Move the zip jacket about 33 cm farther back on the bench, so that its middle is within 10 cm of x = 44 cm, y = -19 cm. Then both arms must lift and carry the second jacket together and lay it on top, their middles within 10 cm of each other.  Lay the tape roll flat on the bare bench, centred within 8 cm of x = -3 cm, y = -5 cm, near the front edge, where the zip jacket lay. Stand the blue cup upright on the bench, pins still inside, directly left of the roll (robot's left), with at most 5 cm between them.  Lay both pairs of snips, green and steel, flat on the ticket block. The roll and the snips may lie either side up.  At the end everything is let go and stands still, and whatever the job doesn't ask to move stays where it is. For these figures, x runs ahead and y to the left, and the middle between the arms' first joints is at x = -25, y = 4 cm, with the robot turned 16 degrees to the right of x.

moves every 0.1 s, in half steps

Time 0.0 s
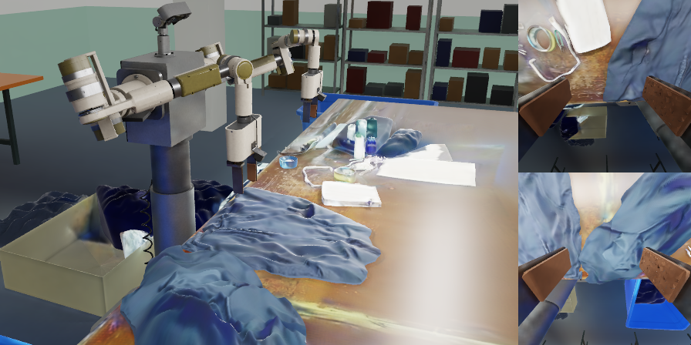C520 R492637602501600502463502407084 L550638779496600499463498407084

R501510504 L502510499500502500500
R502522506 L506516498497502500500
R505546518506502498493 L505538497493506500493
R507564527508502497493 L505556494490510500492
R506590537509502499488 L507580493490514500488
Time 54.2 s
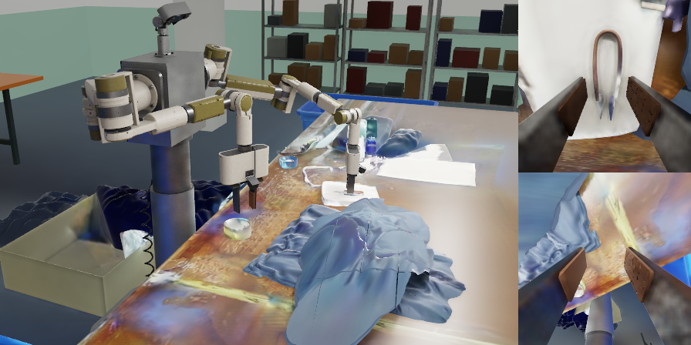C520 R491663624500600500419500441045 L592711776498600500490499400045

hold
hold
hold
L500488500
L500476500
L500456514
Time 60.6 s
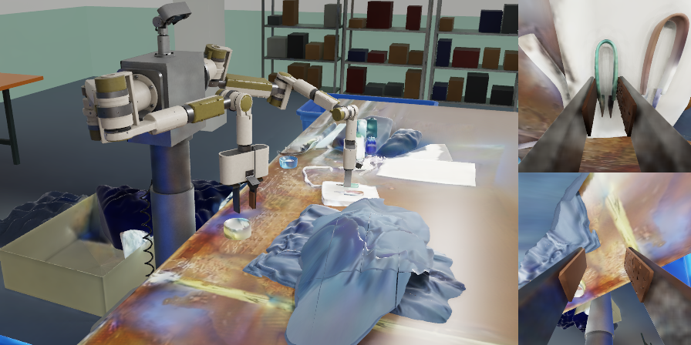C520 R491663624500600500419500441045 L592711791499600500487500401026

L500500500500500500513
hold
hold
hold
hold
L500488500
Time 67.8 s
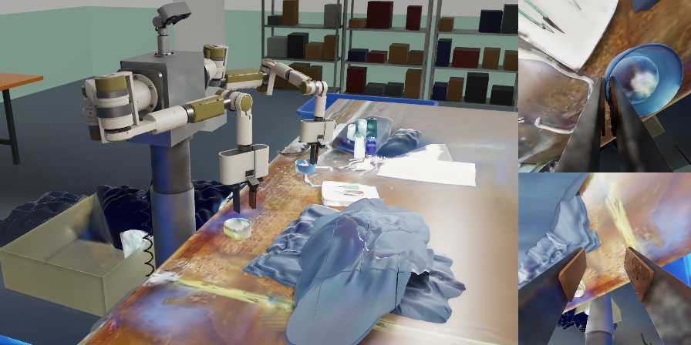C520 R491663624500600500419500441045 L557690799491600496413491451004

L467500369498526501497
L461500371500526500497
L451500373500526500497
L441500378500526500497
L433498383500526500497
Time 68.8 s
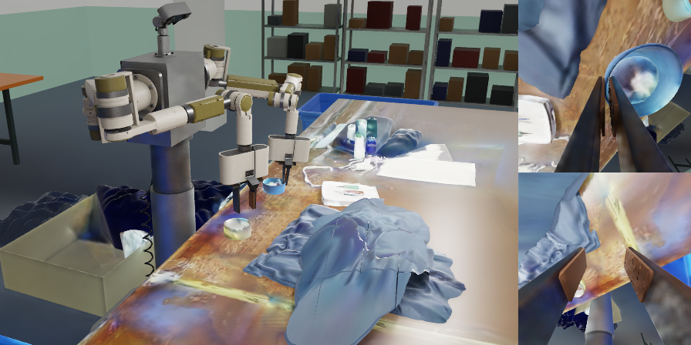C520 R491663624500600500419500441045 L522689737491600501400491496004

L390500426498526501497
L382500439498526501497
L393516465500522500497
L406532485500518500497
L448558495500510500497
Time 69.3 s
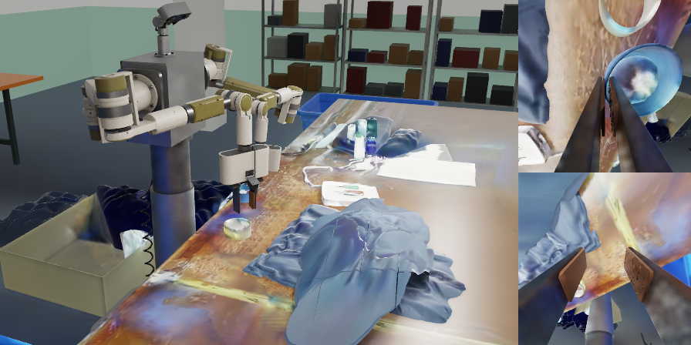C520 R491663624500600500419500441045 L496694727491600502402491515004

L479578498
L494578502
L494570502
L497548502
L497530502
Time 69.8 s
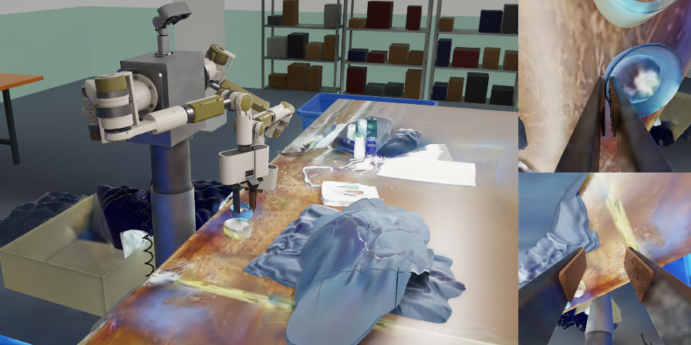C520 R491663624500600500419500441045 L495710727491600502402491516004

L500520500
L500516500
L500508500
hold
hold
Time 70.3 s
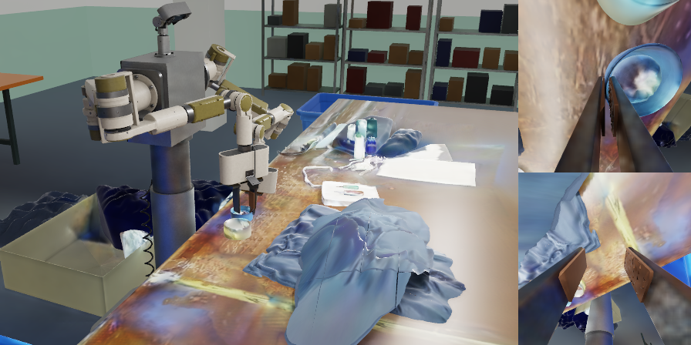C520 R491663624500600500419500441045 L495713727491600502402491516004

hold
L500500500500500500514
L500500500500500500514
L500500500500500500506
hold
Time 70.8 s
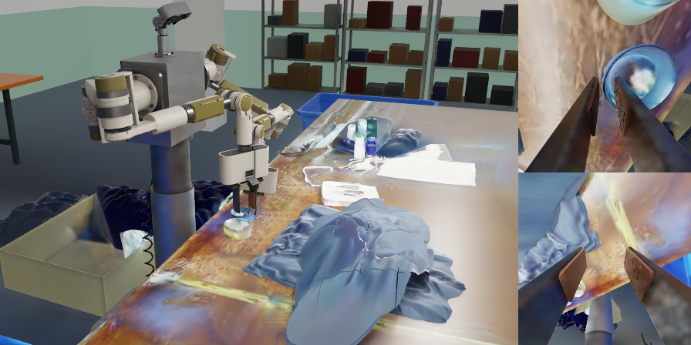C520 R491663624500600500419500441045 L495713727491600502402491516017

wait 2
L500488500
L500476500
L502448499
L503424498
L521400488
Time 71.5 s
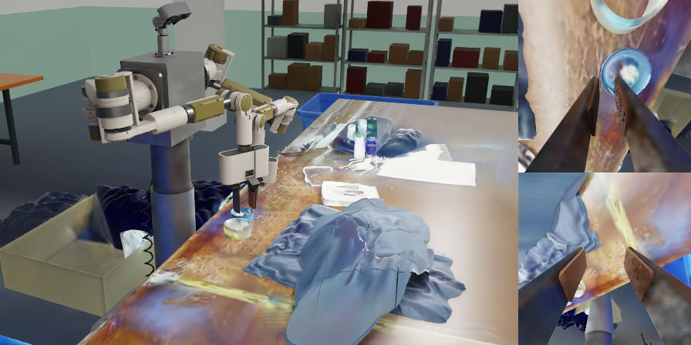C520 R491663624500600500419500441045 L495700726490600502402490516017

L532386480
L537398476
L537416476
L527444483
L518466490
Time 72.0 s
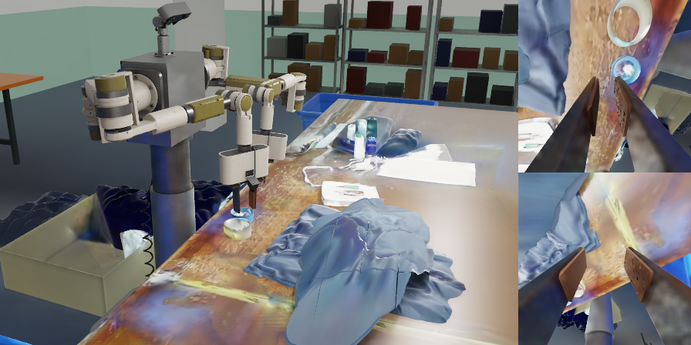C520 R491663624500600500419500441045 L503679722491600502402491516017

L507484495
L503494498
hold
hold
hold
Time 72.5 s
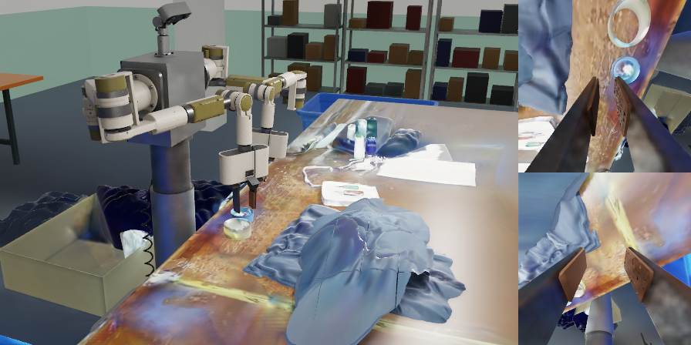C520 R491663624500600500419500441045 L503678721491600502402491516017

hold
hold
hold
hold
hold
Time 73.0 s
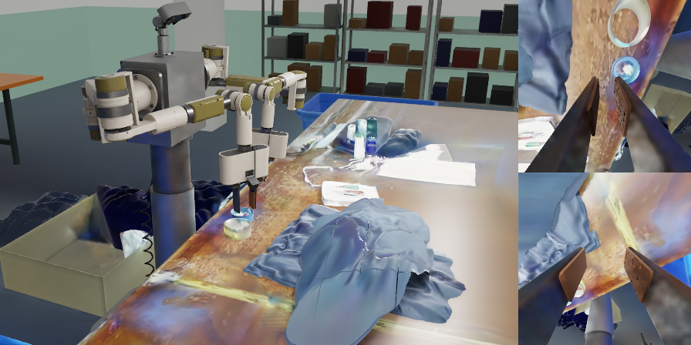C520 R491663624500600500419500441045 L503678721491600502402491516017

hold
hold
hold
hold
hold
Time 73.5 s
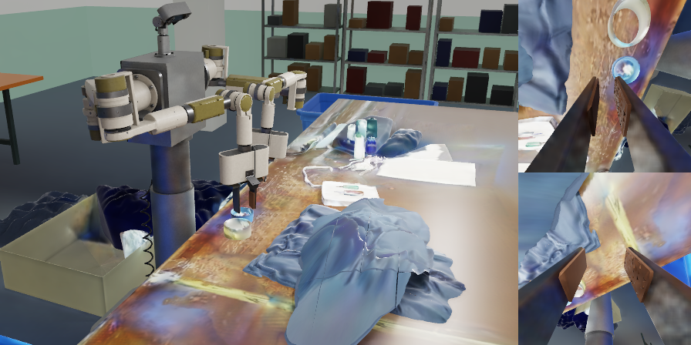C520 R491663624500600500419500441045 L503678721491600502402491516017

done
